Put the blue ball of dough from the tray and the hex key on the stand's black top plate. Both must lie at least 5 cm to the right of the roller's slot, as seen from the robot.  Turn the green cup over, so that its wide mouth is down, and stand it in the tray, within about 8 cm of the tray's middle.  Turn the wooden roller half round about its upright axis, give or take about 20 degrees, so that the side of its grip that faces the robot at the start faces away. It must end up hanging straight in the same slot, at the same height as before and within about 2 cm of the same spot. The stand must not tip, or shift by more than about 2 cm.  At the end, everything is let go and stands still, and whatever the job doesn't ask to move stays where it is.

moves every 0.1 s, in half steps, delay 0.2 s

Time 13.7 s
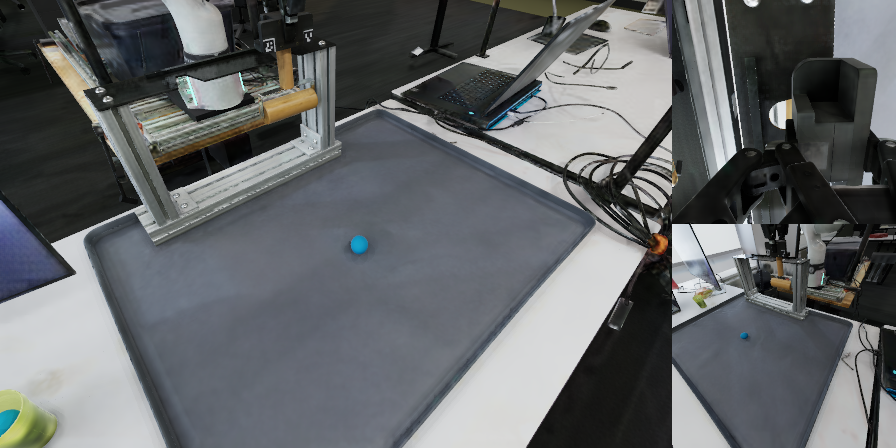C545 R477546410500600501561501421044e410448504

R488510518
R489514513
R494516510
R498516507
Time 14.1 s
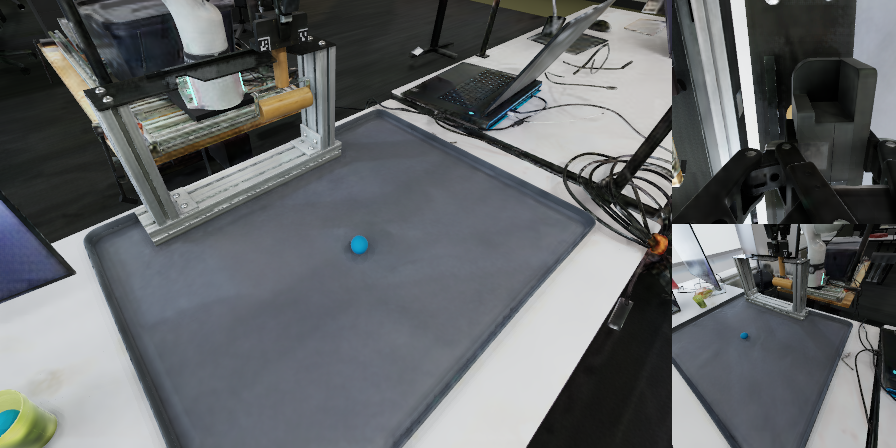C545 R475546413499600501561501421044e409448507

R501518502
R502518499
R504516499
R505512497
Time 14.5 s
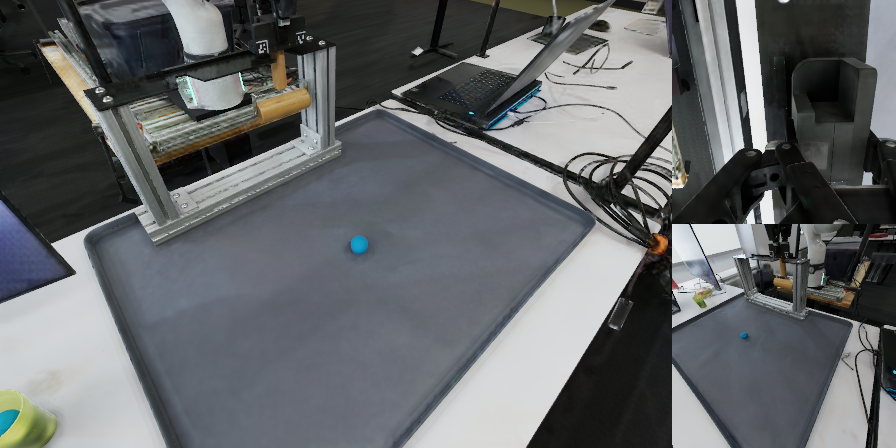C545 R474548414499600502561502421044e409449508

R505512497
R505512497
R505512497
R505512497
R505510497
R505506497
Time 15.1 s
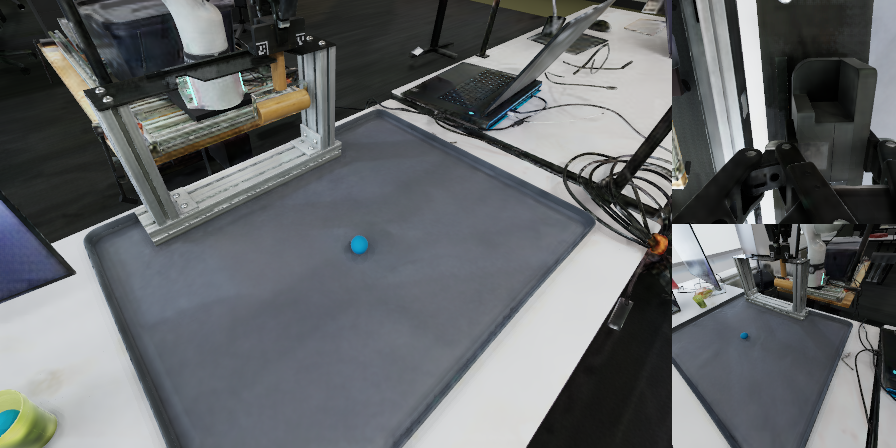C545 R474549414499600501561502421044e408449508

R503500497
R503498497
hold
hold
